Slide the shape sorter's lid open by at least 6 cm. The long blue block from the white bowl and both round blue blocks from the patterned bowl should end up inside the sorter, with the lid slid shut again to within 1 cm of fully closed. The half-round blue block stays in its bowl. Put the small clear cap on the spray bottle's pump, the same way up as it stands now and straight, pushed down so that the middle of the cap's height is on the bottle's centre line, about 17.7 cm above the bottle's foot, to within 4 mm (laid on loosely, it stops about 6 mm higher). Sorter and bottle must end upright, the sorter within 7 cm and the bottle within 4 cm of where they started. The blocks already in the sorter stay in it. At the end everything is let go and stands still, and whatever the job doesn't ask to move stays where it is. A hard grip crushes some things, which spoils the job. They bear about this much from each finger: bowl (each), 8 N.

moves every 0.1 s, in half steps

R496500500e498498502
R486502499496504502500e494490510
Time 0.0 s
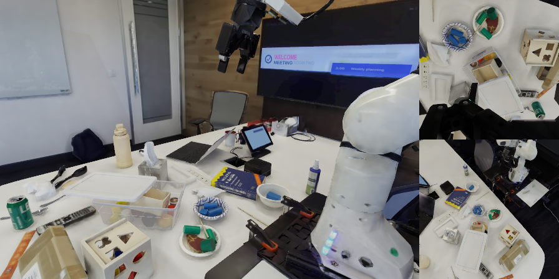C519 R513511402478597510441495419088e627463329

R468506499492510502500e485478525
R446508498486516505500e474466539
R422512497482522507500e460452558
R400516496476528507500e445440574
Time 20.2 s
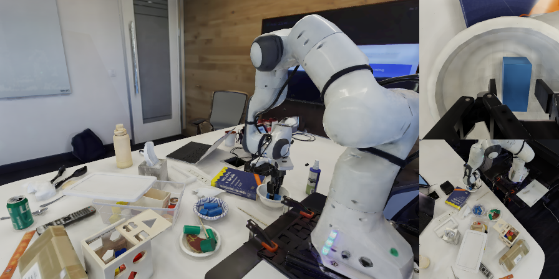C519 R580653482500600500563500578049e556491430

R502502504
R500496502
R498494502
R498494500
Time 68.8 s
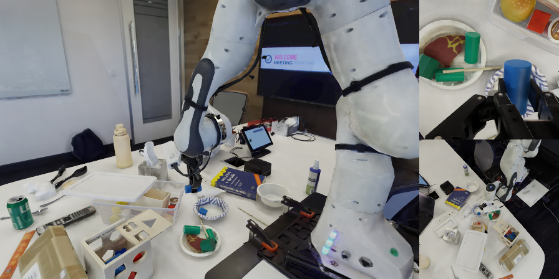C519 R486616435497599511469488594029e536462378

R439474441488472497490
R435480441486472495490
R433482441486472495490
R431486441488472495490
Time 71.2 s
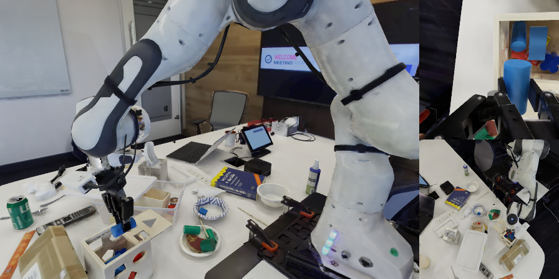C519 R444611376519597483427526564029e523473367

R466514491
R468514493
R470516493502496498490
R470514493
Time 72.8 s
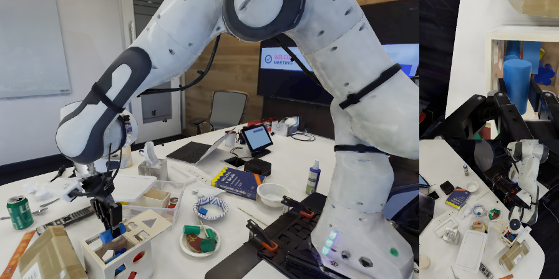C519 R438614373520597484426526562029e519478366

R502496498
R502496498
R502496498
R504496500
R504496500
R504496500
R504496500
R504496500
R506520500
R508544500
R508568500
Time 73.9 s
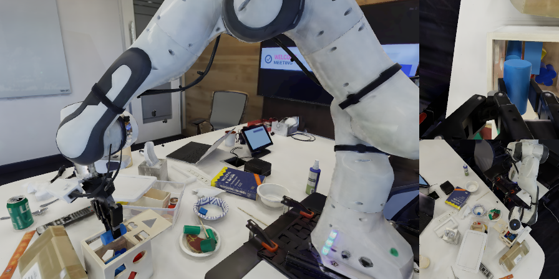C519 R439615373521596484426527562029e519479366

R504586500
R496574500
R490570502
R484562503498500506490
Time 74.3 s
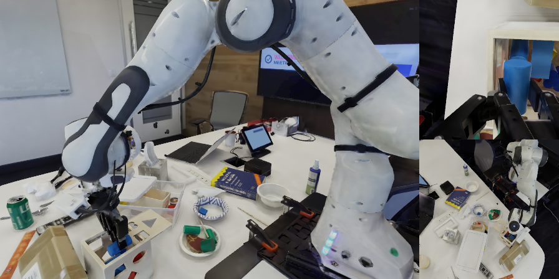C519 R442624373523596484427528562029e516483366

R480558503498500508490
R478546501498500508490
R478542501498500508490
R478540501496500506490
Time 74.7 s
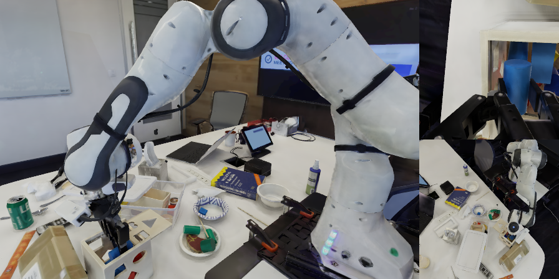C519 R442629373523596484427528562029e514486367

R478538501496500506490
R478536501496500508490
R480538499498500508490
R480538499498498508490
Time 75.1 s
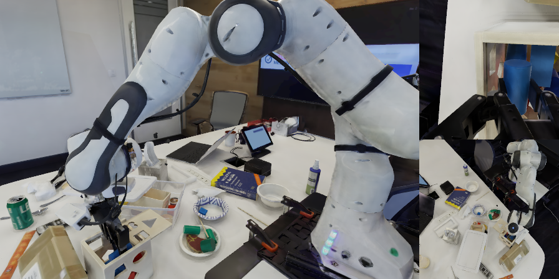C519 R442632373523596484427528562029e513488367

R480538499496498508490
R480534499496498508490
R480528499496498508490
R480524501496498508490
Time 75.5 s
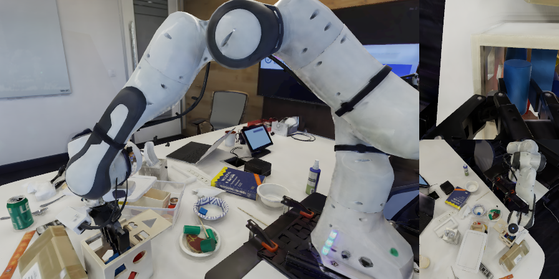C519 R442634373523596484427528562029e513489367

R480520501496498508490
R482518501496498508490
R486518501
R492514500
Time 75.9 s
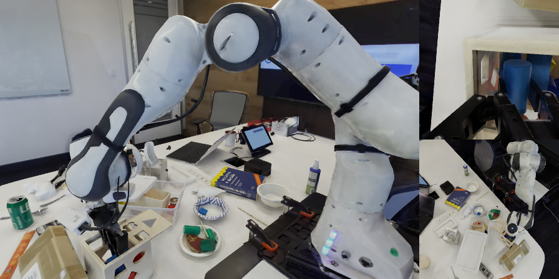C519 R440635373521596483426527562029e512491367

R494508498
R498502498
hold
R500496500
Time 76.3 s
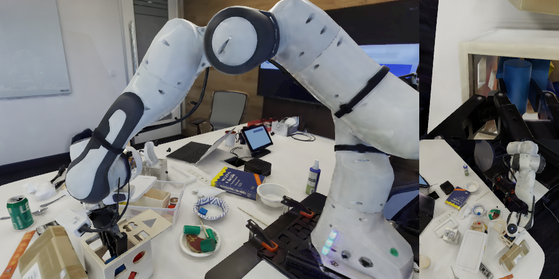C519 R439637373520597483425526561029e512492367

R502496500
R502496500
R504496500
R504496500
R504496500
R504496500
R504496500
R504496500502502498514
R504496500502502498508
R504496500502502498508
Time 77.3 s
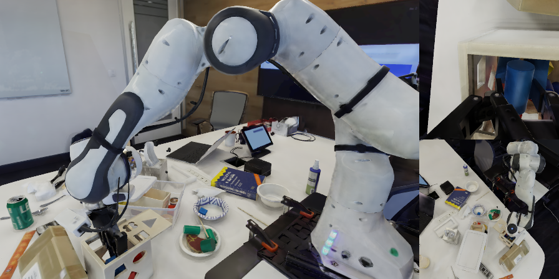C519 R439637373520597483425526561037e512492367

R504496500
R504496500
R504496500
R504498500
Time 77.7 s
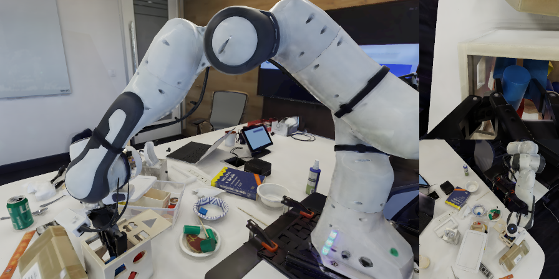C519 R439637373520597483426526562037e512492367

R504498500
R504498502
R504498502
R504498502
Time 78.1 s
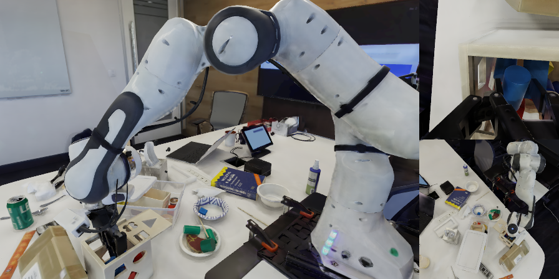C519 R439636373520597483426526562037e512491367

hold
R504456506
R504412508
R505388516501498514500
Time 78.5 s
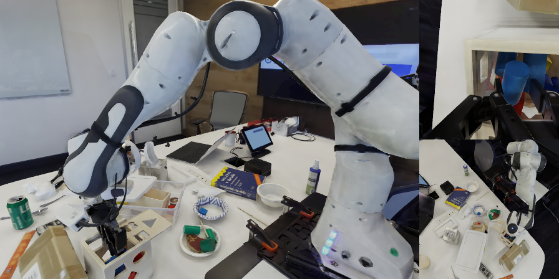C519 R438631374520597483426526562037e514488367

R507382522499498526500
R517402529500500538500
R522426535500500548500
R526454535500500542500
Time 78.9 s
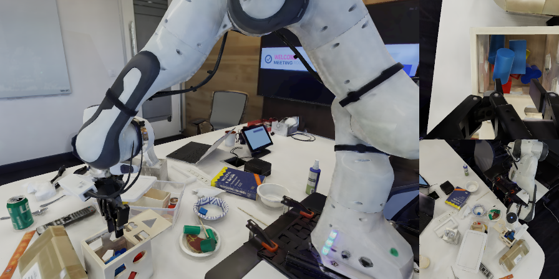C519 R437617377506599484424515564037e521475368

R525474529499498532500
R519484523499498522500
R507490520499498518500
R499492518499498516500
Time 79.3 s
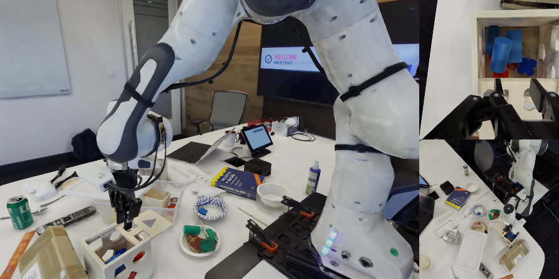C519 R442614382495599484424507565037e527469370

R495492518501496516500
R495490518501496516500
R495492514501498514500
R492492510501498512500
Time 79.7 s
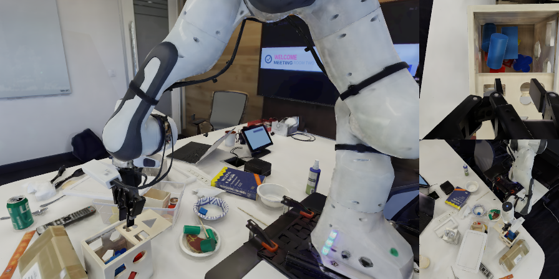C519 R443613384491598484424504565037e529468372

R490494506500496510500
R490496502500496510500
R488496503500496510500
R492498502500498506500
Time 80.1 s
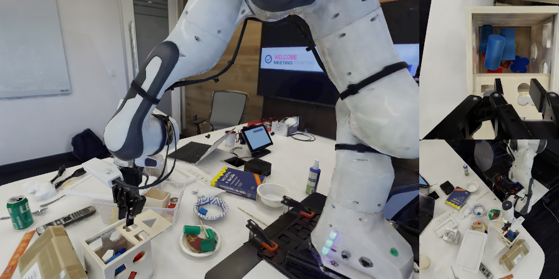C519 R442612385488598484423501564037e529467372

R496498504
R496498502
hold
hold
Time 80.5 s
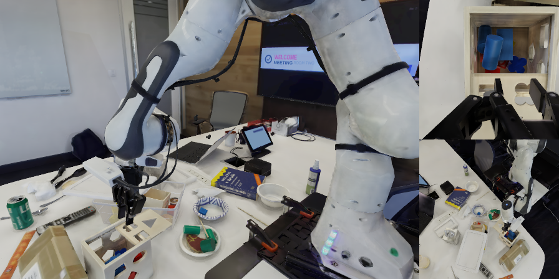C519 R442612385487598484423501564037e529467373

hold
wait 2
R506524508500500500463
R513540513500500500463
R515550517500500500466
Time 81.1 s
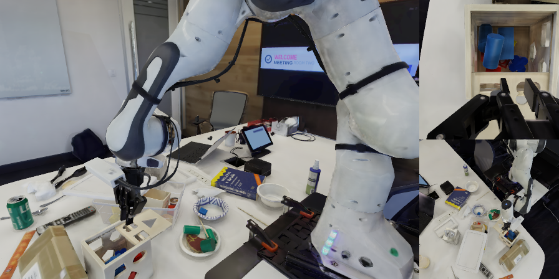C519 R443614386487598484423500564019e529468373

R511558518500500500476
R505556512500500500485
R500552508500500500495
R496540504
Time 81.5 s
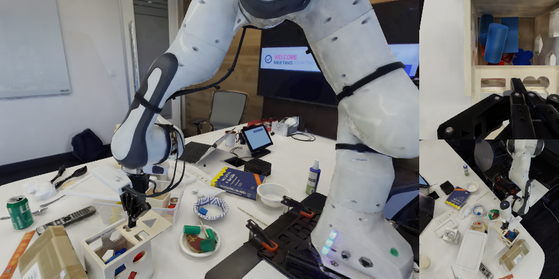C519 R445620387487598484423501564000e527470375

R492534502
R490532502
R488530503
R486534503
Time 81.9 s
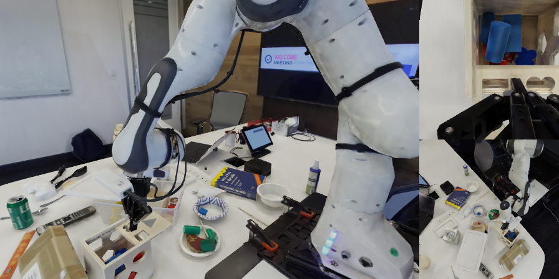C519 R446622387487598484423501564000e526471376

R486536505
R484534505
R484530505
R484524505
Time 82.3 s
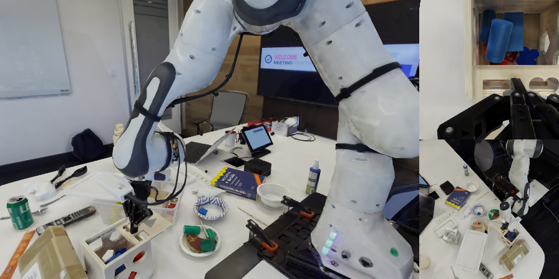C519 R446624387487598484423501564000e525473376

R484520503
R484518503
R484516503
R486516503
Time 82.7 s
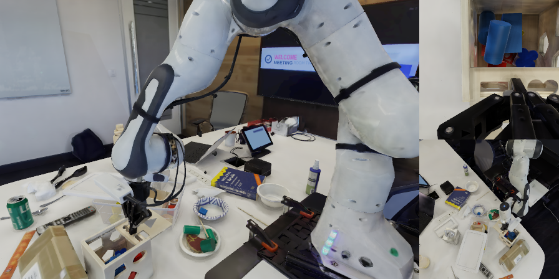C519 R445625387487598484423500564000e524474377

R490514502
R496510502
R502510502
R504510502
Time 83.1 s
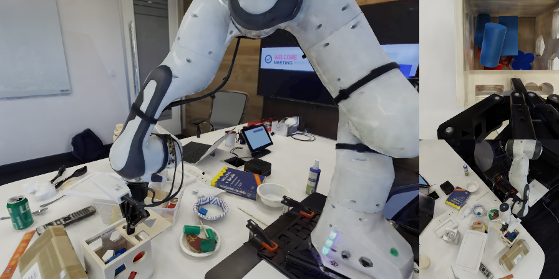C519 R443625387486598484423500564000e523475377

R504510502
R504510502
R504510502
R504510502
R504510502
R504510502
R504510502
R506512494
R507516488
R493516470
R480516455
R469516441
R463516434
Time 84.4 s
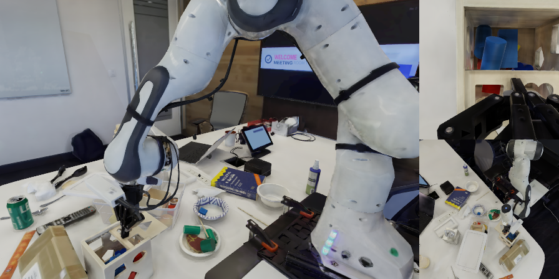C519 R440625384485598483422499563000e522476376

R465516435
R472516445502504494500
R482516457502504494500
R495516472502504492500
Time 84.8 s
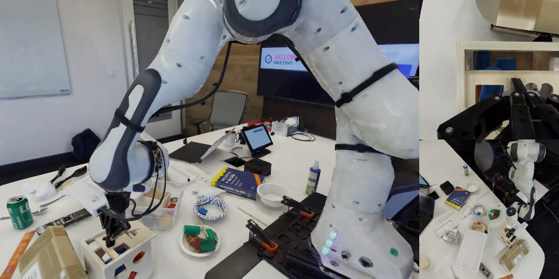C519 R433625375484597483422498563000e520478371

R499516478502502492500
R503516482502502492500
R503516482502502490500
R503518482502502490500
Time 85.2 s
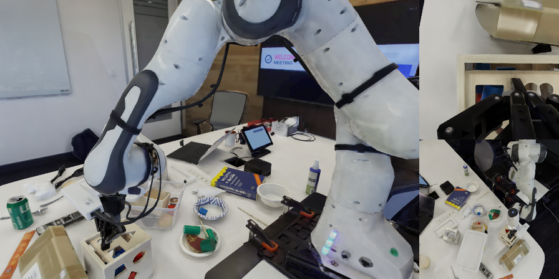C519 R431625372483597483422498563000e519479370

R503518482502502490500
R503518482502502490500
R505518484502502490500
R510518490502502490500
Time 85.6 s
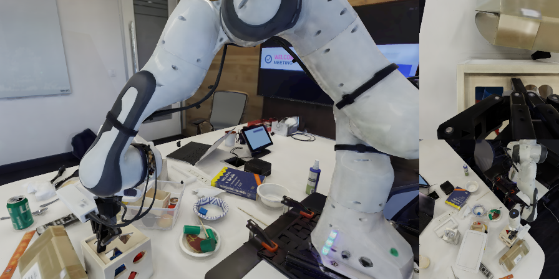C519 R429625370483597483423498563000e518480369

R512518491502502490500
R512518491502502490500
R514518491502502490500
R514518491502502490500
R514518491502502490500
R514518491502502490500
R514518491502502490500
R514518491502502492500
R514518491504500492500
R514518491504500492500
R514518491504500492500
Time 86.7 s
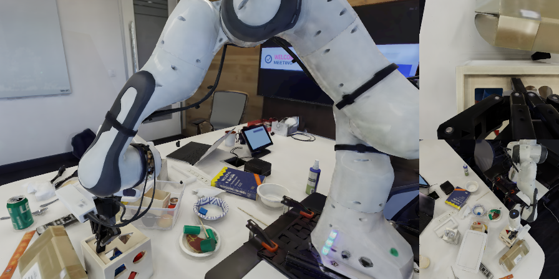C519 R429625370483597483423498564000e518480368

R514518491502502492500
R508500496502502492540
R500484500502502492540
R514442507502502492540
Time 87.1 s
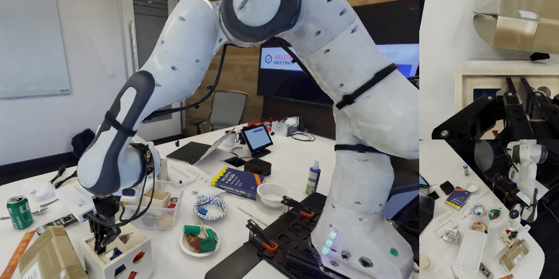C519 R428625370483597483423498564017e519479368

R529400513502502492533
R559376527502504492523
R592362538500506492514
R593392528500506492505
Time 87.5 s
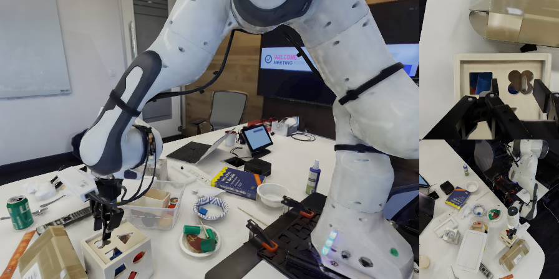C519 R430613375483597483424498565045e524472368

R605414528500506492500
R609434527500504492500
R613442531500504494500
R616446537
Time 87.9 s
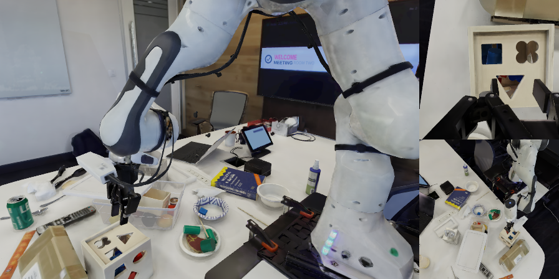C519 R441607381484597484426499567045e532464370

R616446541498504498500
R614448539
R612452539498504500500
R612456539498504500500
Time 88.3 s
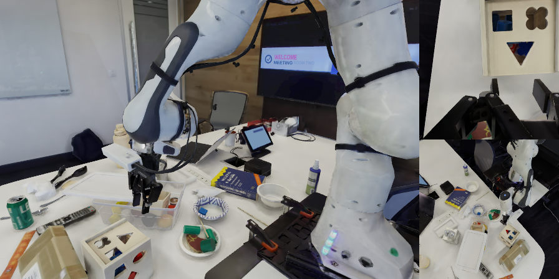C519 R454604388485597483427501568045e540458372

R608460537498504502500
R608464539500506502500
R608466539500506502500
R606468538500506502500
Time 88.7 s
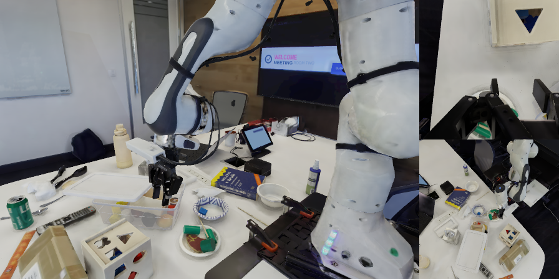C519 R467602396485597483429501570045e547454374

R606470538498506504500
R606470538498506504500
R604472538498506504500
R604472538500506504500
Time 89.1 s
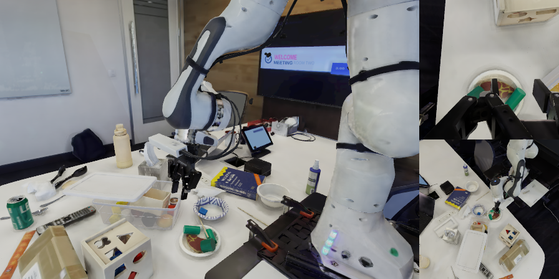C519 R478602403484597482430502572045e553451375

R602472536500506504500
R599472532500506504500
R597472532498506504500
R598474534498506504500
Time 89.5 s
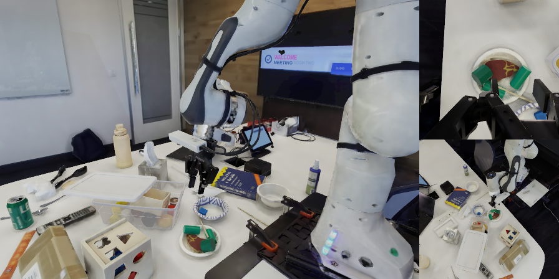C519 R493602412483597483433501574045e559449376

R595474532498506504500
R595474530496506506500
R595474528496506506500
R593474524494506506500
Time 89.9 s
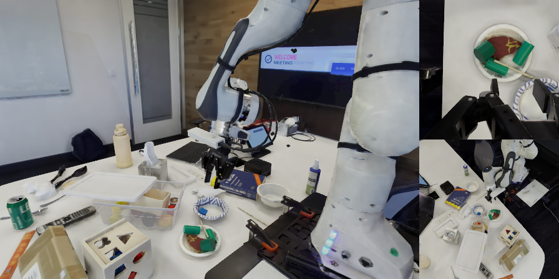C519 R504602419482597484435500576045e564448378

R591474522494508506500
R591476520492506506500
R587476516492506506500
R587476518492506506500
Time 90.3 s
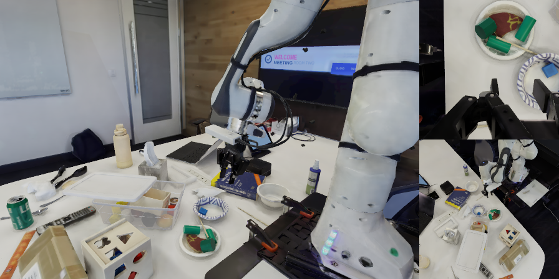C519 R519601428480597485439499579045e570447379

R587476518492504506500
R585476516492504506500
R585476516492504506500
R583476516492504506500
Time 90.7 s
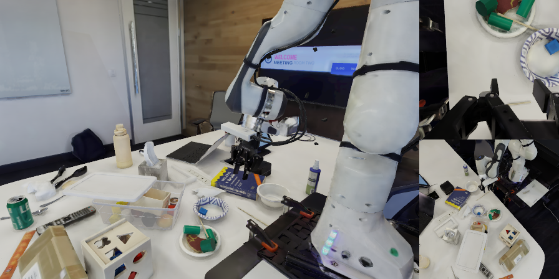C519 R532601436479597485441499581045e574446381

R581478515492504506500
R579478515492504508500
R577478519492504508500
R573478519492504508500
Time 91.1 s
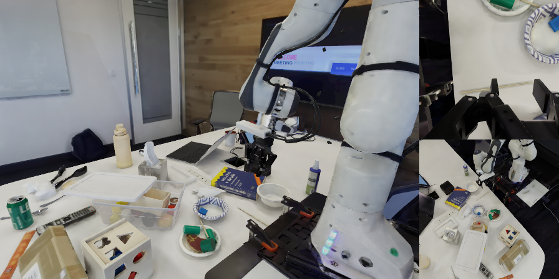C519 R545601442478596485444499583045e578446382

R573478525492506508500
R573480527492506508500
R571482529492504506500
R573486529492504506500
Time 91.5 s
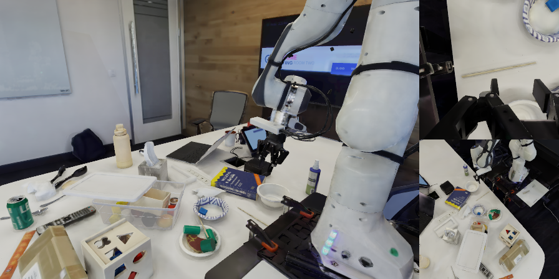C519 R557600448474596486447498585045e581446384

R575490531492504504500
R575492531492504504500
R577494533490504504500
R577494533490504504500
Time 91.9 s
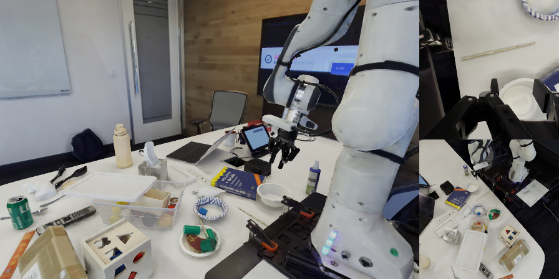C519 R569599455473595487450498587045e581447387

R576494535490504504500
R576494535492504504500
R574494537492504504500
R572494537492506506500
